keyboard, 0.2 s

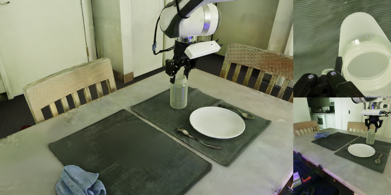R 127 440 895, -6 99 9, -83 0 -55, 63. Camera 565, 0 50 86, 100 0 0

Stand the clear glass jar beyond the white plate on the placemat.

> f2 x40
